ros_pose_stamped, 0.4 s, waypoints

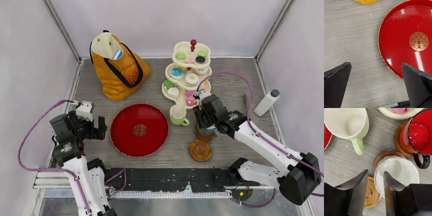R 233 -148 144, 60 28 -75, 43 -90 1, 25. L 185 315 191, 81 -17 -56, -21 -98 0, 86. Camera -176 13 961, 50 2 -87, 1 -100 -2
right_pose: {position: {x: 0.2331, y: -0.1476, z: 0.1443}, orientation: {x: -0.912, y: -0.206, z: -0.346, w: 0.074}}
right_gripper: {position: 0.0252}
left_pose: {position: {x: 0.1854, y: 0.3152, z: 0.1914}, orientation: {x: 0.878, y: -0.093, z: 0.468, w: 0.049}}
left_gripper: {position: 0.0861}

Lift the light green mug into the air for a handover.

right_pose: {position: {x: 0.2286, y: -0.1326, z: 0.2010}, orientation: {x: -0.910, y: -0.264, z: -0.307, w: 0.085}}
right_gripper: {position: 0.0254}
left_pose: {position: {x: 0.2339, y: 0.2265, z: 0.1900}, orientation: {x: 0.763, y: -0.264, z: 0.567, w: 0.166}}
left_gripper: {position: 0.0863}
